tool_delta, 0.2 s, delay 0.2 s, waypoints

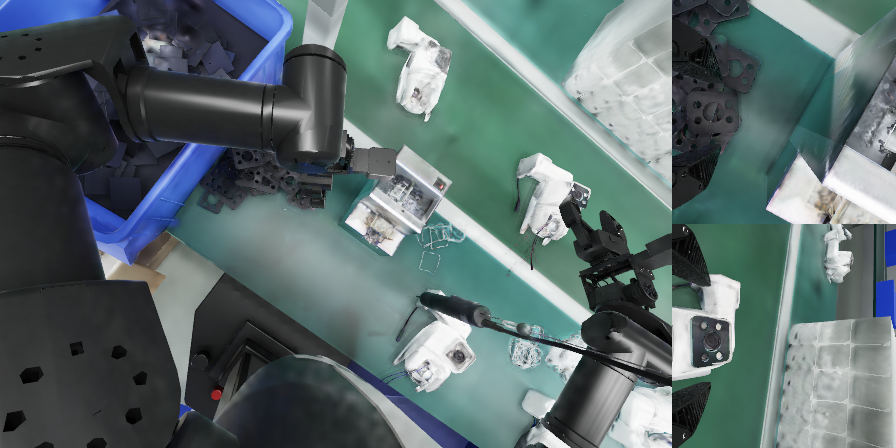R 720 616 114, 31 47 82, 93 1 -36, 92. L 108 702 147, 19 98 -2, -9 -1 -100, 62. Camera 752, 20 98 8, 98 -20 0

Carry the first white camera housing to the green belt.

R465467395492500504500 L500502500500501500499
